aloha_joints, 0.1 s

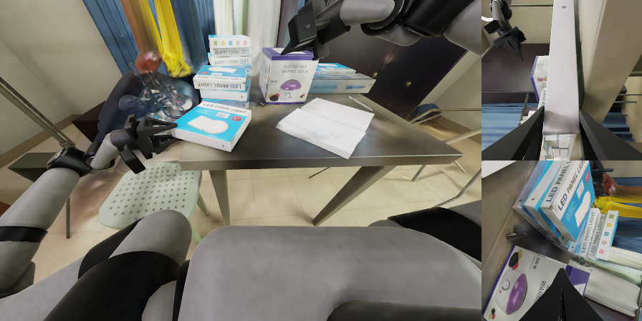R joints 38 128 100 -113 45 -1 -47, 525 -56 177, 61 62 -50, 36 35 87, 0. L joints 37 73 58 -118 17 -72 -28, 377 243 23, 36 -93 0, 0 0 -100, 33. Torso joints 201. Base. Camera 63 61 233, 70 0 -72, 1 -100 0
[0.644, 1.273, 1.007, -2.061, 0.305, -1.259, -0.485, 0.37, 0.670, 2.232, 1.749, -1.965, 0.792, -0.011, -0.820, 0.00, 0.201, 0.000, 0.000, 0.000]

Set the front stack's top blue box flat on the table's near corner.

[0.644, 1.273, 1.004, -2.060, 0.300, -1.263, -0.482, 0.32, 0.670, 2.232, 1.749, -1.965, 0.792, -0.011, -0.820, 0.00, 0.201, 0.000, 0.000, 0.000]
